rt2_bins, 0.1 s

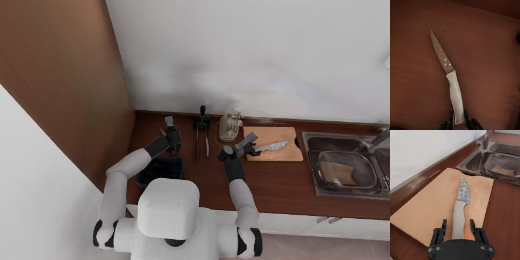R 574 -409 67, 42 -79 -43, -88 -47 0, 49. L 540 86 38, 18 5 -98, 27 -96 0, 21. Camera -134 -42 1257, 56 0 -83, 5 -100 3

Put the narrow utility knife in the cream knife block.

0 128 128 128 128 128 128 75 129 127 129 128 127 128 255
